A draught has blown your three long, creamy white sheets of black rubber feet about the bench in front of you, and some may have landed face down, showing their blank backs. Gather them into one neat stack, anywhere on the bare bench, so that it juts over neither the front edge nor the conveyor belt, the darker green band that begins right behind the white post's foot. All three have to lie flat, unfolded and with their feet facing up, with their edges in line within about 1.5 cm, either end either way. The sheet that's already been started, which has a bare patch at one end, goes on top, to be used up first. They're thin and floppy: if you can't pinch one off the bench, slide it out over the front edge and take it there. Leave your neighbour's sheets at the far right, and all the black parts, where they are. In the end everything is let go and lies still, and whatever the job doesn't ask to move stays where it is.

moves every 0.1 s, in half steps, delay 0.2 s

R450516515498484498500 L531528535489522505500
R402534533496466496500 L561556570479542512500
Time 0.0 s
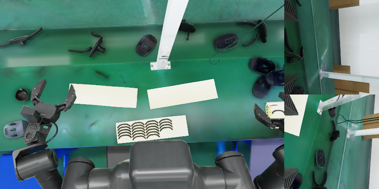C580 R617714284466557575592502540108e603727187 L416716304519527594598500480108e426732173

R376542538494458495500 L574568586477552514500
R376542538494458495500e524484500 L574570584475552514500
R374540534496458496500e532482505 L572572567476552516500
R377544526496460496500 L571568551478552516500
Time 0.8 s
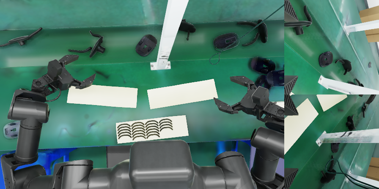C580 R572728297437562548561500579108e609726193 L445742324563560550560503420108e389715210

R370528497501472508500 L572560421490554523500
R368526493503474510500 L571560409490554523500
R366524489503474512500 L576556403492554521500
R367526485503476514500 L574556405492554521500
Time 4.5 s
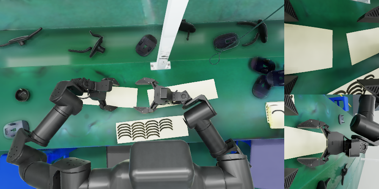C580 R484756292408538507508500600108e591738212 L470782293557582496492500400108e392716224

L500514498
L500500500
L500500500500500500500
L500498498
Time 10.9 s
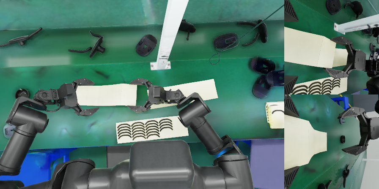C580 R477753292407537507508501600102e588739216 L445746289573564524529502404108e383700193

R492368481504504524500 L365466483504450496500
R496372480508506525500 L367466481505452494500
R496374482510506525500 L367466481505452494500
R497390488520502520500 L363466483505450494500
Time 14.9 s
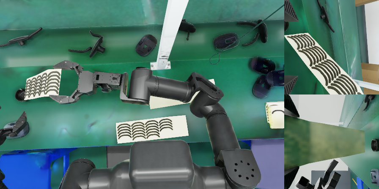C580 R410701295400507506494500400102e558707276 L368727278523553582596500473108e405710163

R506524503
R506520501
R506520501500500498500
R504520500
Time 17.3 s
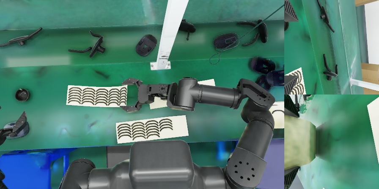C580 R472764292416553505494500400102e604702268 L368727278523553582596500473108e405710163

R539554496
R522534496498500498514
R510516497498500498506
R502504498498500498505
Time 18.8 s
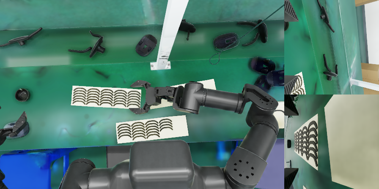C580 R480771290416554504494499400107e610702263 L370727279525553581596501471108e405711163

R539454530462540516500 L625532536498528498500
R540470538448554523500 L627532537500528500500
R538476542439560526500 L627532537500530500500
R540484546437564526500 L629532537500530500500
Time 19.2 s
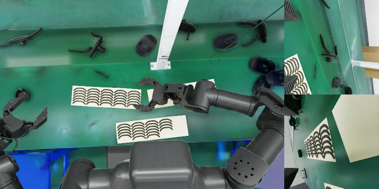C580 R487760295412547513471472408107e618700258 L395733286540553575588500453108e405712165

R540482546437564526500 L627532537500530500500
R540482540437562526500 L630530531500530498500
R538480540437562528500 L628526527500530498500
R539486532435560524500e519514454 L631524521500528498500
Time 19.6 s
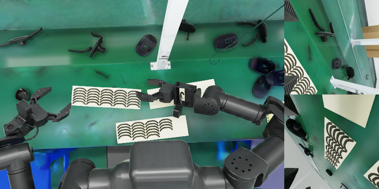C580 R493756304414540531449434445107e623701250 L417739293553553567578500438108e402714169

R542490526436558522500e514514457 L631522515500528498500
R543494514432556517500 L632518507500530496500
R546504500429552511500 L632514503503530494500
R548510483425544507500 L633512495503530492500
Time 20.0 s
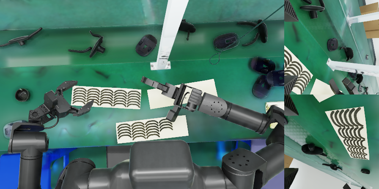C580 R503753311426548548453413515107e627702242 L446743297567551554563500422108e397716179

R553516473423538503500 L634510489503530492500
R560522464420534498500 L632508485503528492500
R561528454416530496500e503498494 L634506483503528492500
R561532452418526494500e496508498 L634504481503530492500
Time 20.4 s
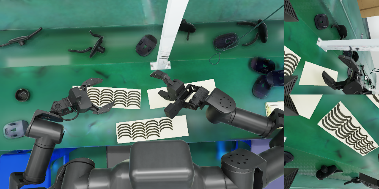C580 R512757307437569536465434566107e628701239 L469745297578547542548499412108e395718189

R559534452418526496500 L632504483505530492500
R549544467438520496500 L630506485505528492500e543548571
R536552481458514498500 L630508483503528492500e555552570
R517564488476508498500 L602520486501522494500
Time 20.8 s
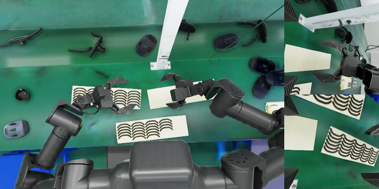C580 R523764295443582500479485596107e628702240 L496746294587541527530500405108e398725202

R508570497490504497500 L573536489500516496500
R500546496 L537556494500508498500
R504520496e495512491 L513568493
R502504500e499508492 L500550496
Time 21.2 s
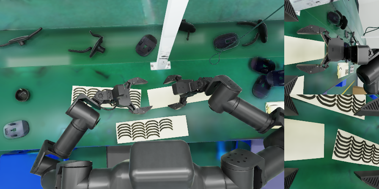C580 R526775294443582491483499599107e626705240 L514750292591537516517501401108e407732212

L501522494
R502504498 L500504496
R504504498 L500502496
R504504498 L500502498
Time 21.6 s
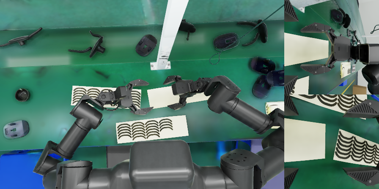C580 R526776293443582491483500599107e625707239 L515757291592537516517501401108e409734211

L500504498
L500504498
hold
hold
hold
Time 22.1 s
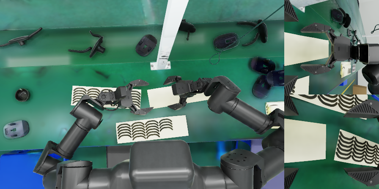C580 R527776293444582491483500599107e625707239 L515758291592537515516500401108e409734211

R500502500
R500504500
R500504500
R500504500
R498506498
R498506498
R498504498
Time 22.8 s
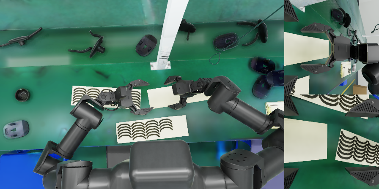C580 R527777294444582491484500599107e625707239 L515758291592537515516500401108e409734211

R498502498500500502500
R496504498
R498506498
R498504498
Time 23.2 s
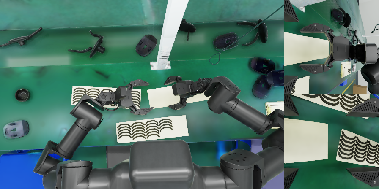C580 R527778293444582491484500599107e625707239 L515758291592537515516500401108e409734211

R498504496
R498506498
R498504498
R498504498500502500500
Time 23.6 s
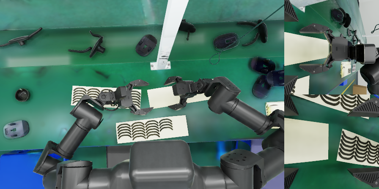C580 R528779293443582491484500599107e625707238 L515758291592537515516500401108e409734211

R496504498
R496504496
R498504498
R498504498
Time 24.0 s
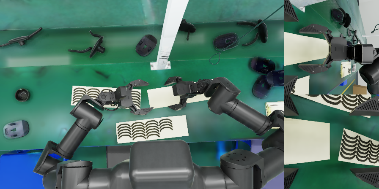C580 R528780293444582492485500599107e625707238 L515758291592537515516500401108e409734211

R498506498
R496504498
R496504496
R496504498
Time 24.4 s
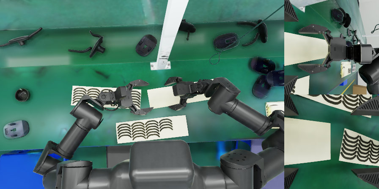C580 R528781293444582492485500599107e625707238 L515758291592537515516500401108e409734211

R496506498
R496506498
R494504497
R496502498
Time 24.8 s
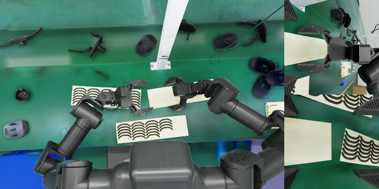C580 R528782293444582492485500599107e625708238 L515758291592537515516500401108e409734211

R496502498
R496504498
R496506500
R496506500
R496506498
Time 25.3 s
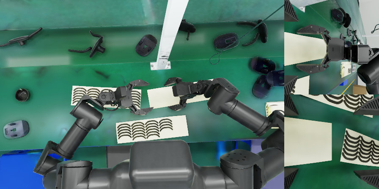C580 R528782293444582492485500599107e625708238 L515758291592537515516500401108e409734211

R500500500
hold
hold
hold
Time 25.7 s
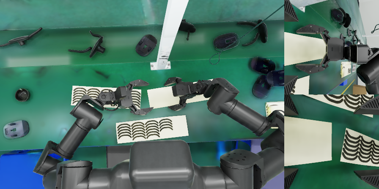C580 R528783293443582492485500599108e625708238 L515758291592537515516500401108e409734211

R500500500500500500492
R500500500500500500492
R500500500500500500492
R500502500500500500494
R502502500
R502500498
